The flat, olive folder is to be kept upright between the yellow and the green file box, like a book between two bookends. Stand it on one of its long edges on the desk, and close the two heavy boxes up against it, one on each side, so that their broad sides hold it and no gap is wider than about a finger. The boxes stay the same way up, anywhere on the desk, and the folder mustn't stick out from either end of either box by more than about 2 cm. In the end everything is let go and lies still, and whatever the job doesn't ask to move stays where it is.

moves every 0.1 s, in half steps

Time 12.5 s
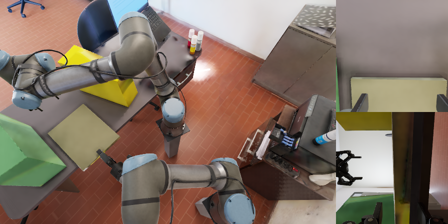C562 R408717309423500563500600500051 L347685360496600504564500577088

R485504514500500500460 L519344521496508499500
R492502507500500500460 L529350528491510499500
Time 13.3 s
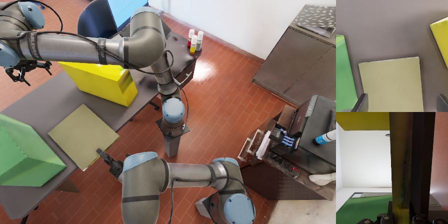C562 R406718311423500563500600500020 L357647369498600494573505568088

L500496503
hold
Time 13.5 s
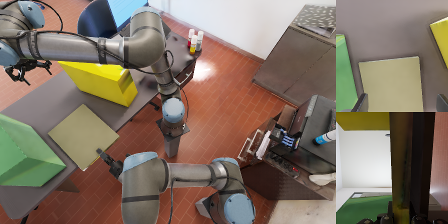C562 R406718311423500563500600500020 L357647369498600494573506568088

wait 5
R500494500502500497490 L505500506499502502500
R498490499506500495490 L512500514497504500500
R500478497514500488490 L529498528493510500500
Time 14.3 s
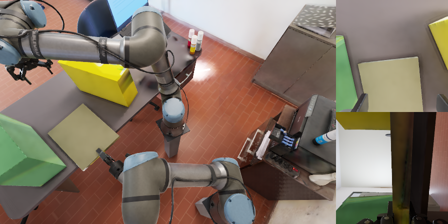C562 R406717311423500563502600501020 L358647370498600493574506568088

R498470496518500486490 L538494540490512497500
R498458493527500480490 L556492558484518495500
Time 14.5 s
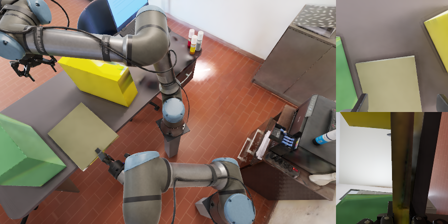C562 R406714311423500563508599509020 L362647375498599489577508563088

R493452492532500476490 L564490569481520496500
R491448489537500470490 L577490578478524496500
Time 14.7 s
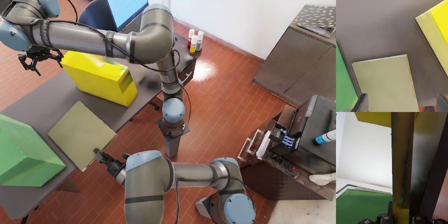C562 R405710310423500563515597519020 L368646381499599483581511557088

R489446487537500470490 L576490580480524497500
R486450485537500470490 L577492581478526496500
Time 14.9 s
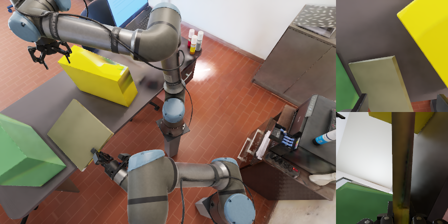C562 R404706309423500563525592530020 L375645388498597477585514550088

R483452485538500471490 L577492578478526496500
R475454487537500470490 L580496578476526495500
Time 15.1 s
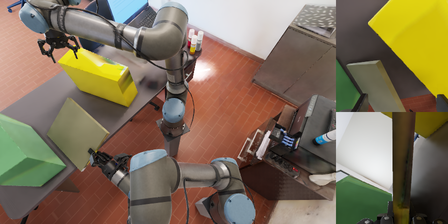C562 R403702307423500563533585540020 L382645396497595470589516542088

R471454489540500469490 L579500575476526495500
R463458490537500470490 L579506572475528494500
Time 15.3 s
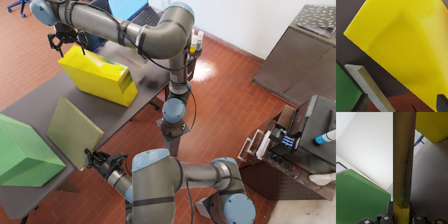C562 R401699307423500563539579548020 L387645401497594465592517535088

R459462492538500471490 L579510568475530494500
R454466491537500470490 L581512566474530496500
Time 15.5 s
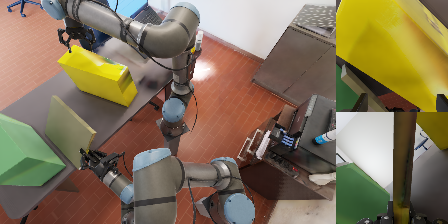C562 R396695306423500563547566558020 L396646409494590456596517523088

R454468491538500471490 L581514566474532496500
R451472489537500470490 L579514565472532494500
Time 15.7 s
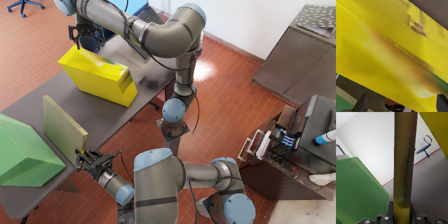C562 R392692305422500563553554566020 L403647415491586450598517512088

R449476488538502471490 L577516564472532494500
R449482485538502468490 L568528557474528496500
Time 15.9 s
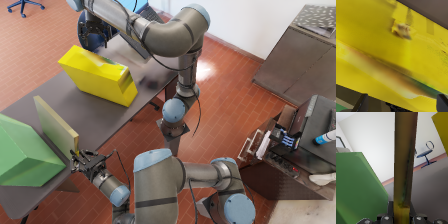C562 R387690304423499563558540571020 L410648421487581443599516500088

R449484485540500469490 L560540551475528494500
R446490486537500470490 L544558535476526495500
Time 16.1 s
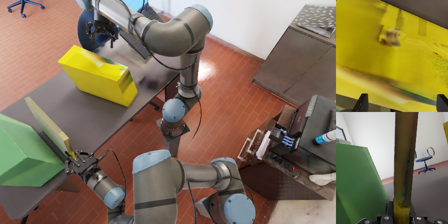C562 R382689303423499563561526575020 L415652425483577439599514491088

R445494487537500470490 L534568528476526495500
R445498494532500474490 L518584513479524495500
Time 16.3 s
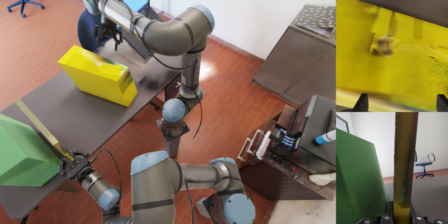C562 R379688302423499563563515576020 L417657427480574436598513484088

R446500500530500475490 L511592508481522496500
R450504508523500482490 L506598502481520496500
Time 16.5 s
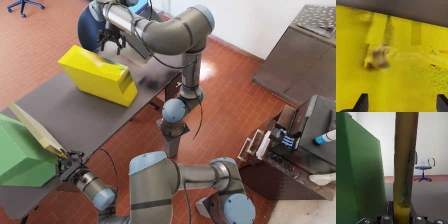C562 R374688302422499563563503578020 L418665428477570433597510477088

R457506511518500486490 L505598504481520496500
R473508513509500491490 L503596502481522496500
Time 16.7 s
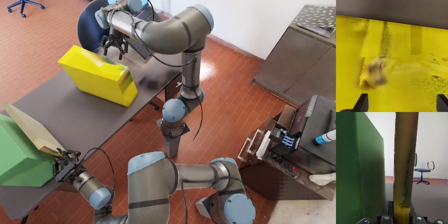C562 R370689302423499563563495577020 L418673428473566430595507470088

R482508511505500496490 L506594502482522497500
R492506507 L506580502485518497500
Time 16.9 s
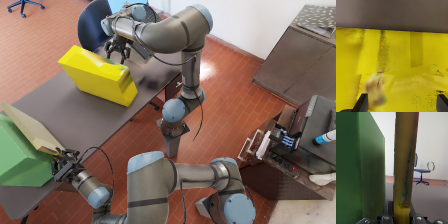C562 R368690304423499563563493577020 L419684428468562428592504462088

R496506505 L503568502488514496500
L502546501490510497500
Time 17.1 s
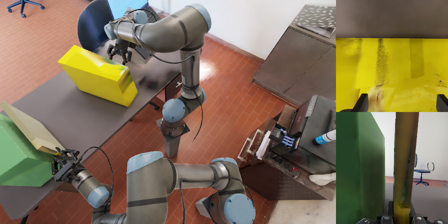C562 R367690304423499563563493577020 L419689429465560428591501458088

L503534500493508500500
L501514498
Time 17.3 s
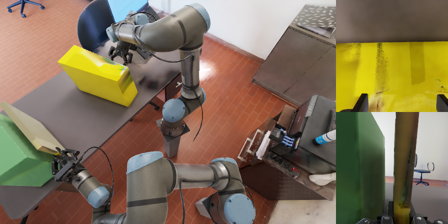C562 R367690304423499563563493577020 L419692429464558427590501456088

L501508498
hold
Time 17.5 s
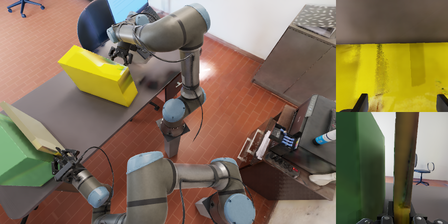C562 R367690304423499563563493577020 L419692429464558427590501456088

hold
L499508494
L497516490
R500500503501500498490 L491536479
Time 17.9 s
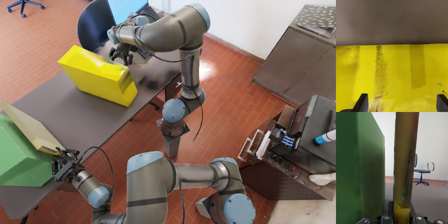C562 R367690304423499563563492577020 L419694428463558427590501455088

R500500503502500497490 L484548471500500497500
R501500506504500495490 L479556460
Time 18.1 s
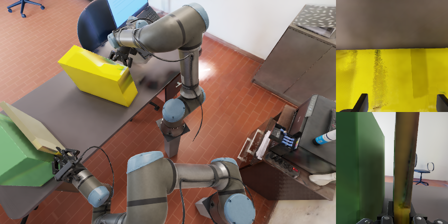C562 R367690304423499563563491577020 L418697426464558427590500455088

R501500506 L477554456
R501498506504500498490 L476542448500502500500
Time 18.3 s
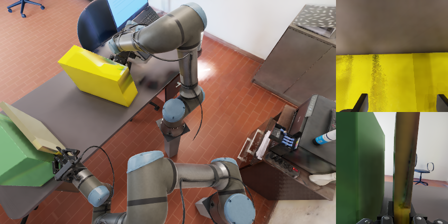C562 R367691305423499563563490577020 L416702422464558427590500455088

R501498506504500498490 L474530444
R499498504 L470514436500506500500
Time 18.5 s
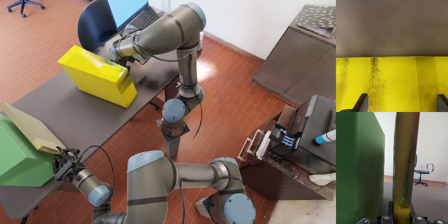C562 R368691305423499563563488577020 L413706416463559428589500454088

R499498504504500498490 L466506431500506500500
L463500421500508500500
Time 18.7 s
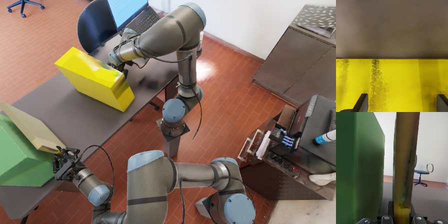C562 R368691306423499563563487577020 L410706410461559429588500452088

L460500419500508500500
R500500500500500500514 L458498415500510500500
